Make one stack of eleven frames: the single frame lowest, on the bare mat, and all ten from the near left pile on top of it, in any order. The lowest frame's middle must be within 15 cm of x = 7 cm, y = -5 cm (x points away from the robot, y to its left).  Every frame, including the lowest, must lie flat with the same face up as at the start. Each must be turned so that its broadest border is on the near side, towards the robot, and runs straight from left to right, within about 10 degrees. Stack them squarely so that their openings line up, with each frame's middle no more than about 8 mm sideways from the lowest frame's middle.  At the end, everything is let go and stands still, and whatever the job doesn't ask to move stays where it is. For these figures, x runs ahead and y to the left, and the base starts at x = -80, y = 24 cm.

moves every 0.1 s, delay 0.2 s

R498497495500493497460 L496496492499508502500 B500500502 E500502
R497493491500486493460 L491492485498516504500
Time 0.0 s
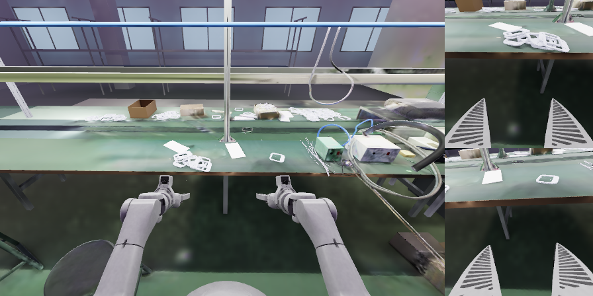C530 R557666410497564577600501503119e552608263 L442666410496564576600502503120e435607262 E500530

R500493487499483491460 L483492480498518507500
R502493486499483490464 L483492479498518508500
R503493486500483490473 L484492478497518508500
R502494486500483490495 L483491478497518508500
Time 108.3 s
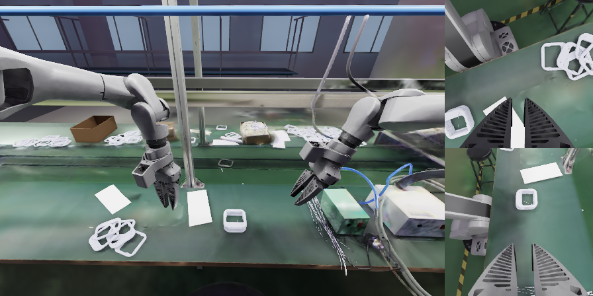C531 R563622365459591500499500600033e626528287 L451631364503600495407505537024e415504314 E500530

L467515487497507499500e485505491
L468510492499508498500
L470509492499507498500
L469512488498507499500
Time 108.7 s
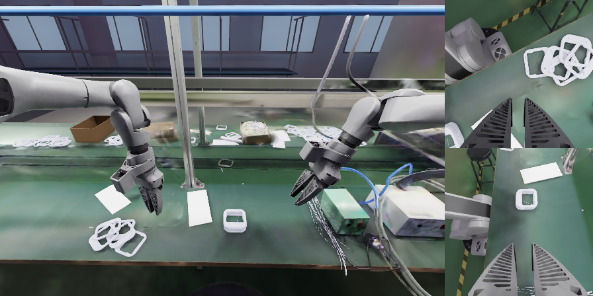C531 R563622365459591500499500600033e626528287 L437635362505600493412507547024e407508311 E500530

L467512489498508499500e490495490
L470511491499507498500e494490492
L474503503502507497500
L472504502501508497500
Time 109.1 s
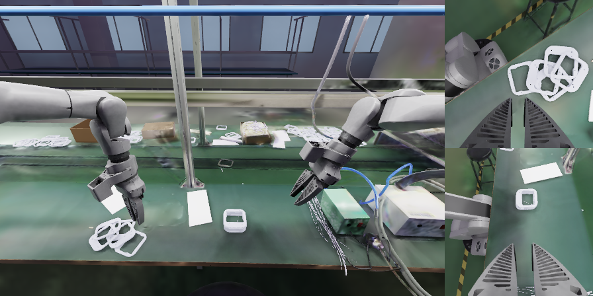C531 R563622365459591500499500600033e626528287 L423641356505599489417510556024e401510306 E500530

L473506498500508498500
L472506499501508498500
L470507499501508498500
L472507499501507498500e496499495
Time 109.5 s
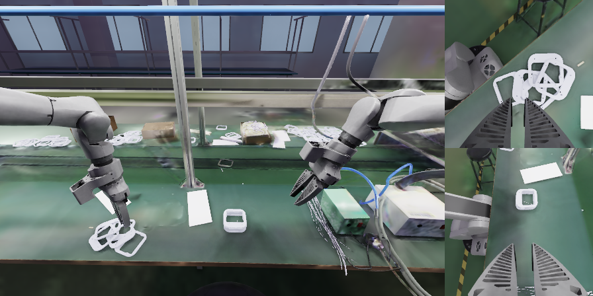C531 R563622365459591500499500600033e626528287 L411644355506599488424512564024e398508303 E500530

L484503501501504499500e500497499
L488501504501507498500
L486504501500511497500
L488505500500510497500
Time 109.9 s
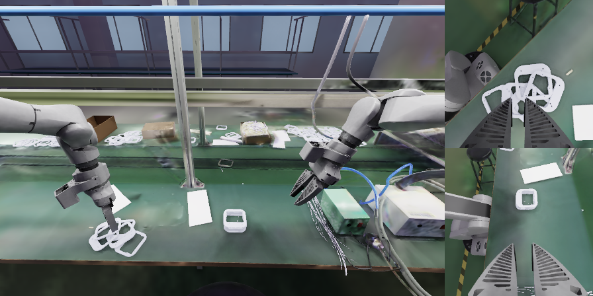C531 R563622365459591500499500600033e626528287 L401647353508599488430514570024e397508301 E500530

L491504500500513497500
L492505499500516496500
L496504499500511497500e507498506
L496505498499506499500e509497508
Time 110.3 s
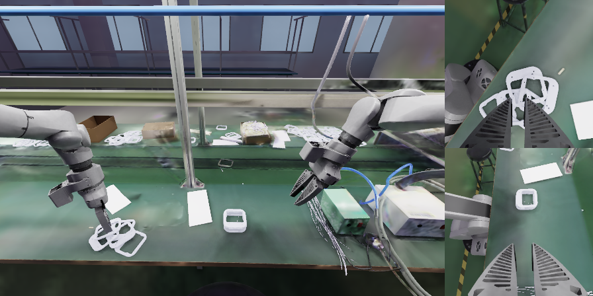C531 R563622365459591500499500600033e626528287 L396648354510599487444516581024e396509301 E500530

L499500507501505499500
L498503501500504499500
L496506497499504499500
L496506496499504499500
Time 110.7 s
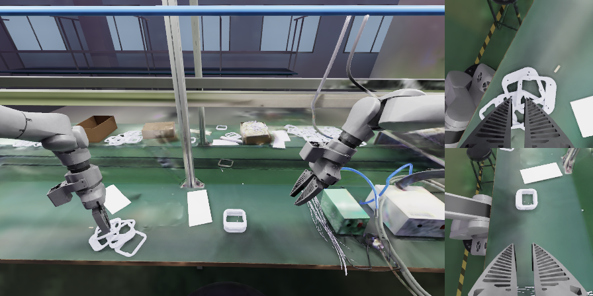C531 R563622365459591500499500600033e626528287 L395649354511598486452518586024e398509303 E500530

L497506497500504500500e507499506
L497505497500504500500e507498506
L501498505501503499500
L501499502
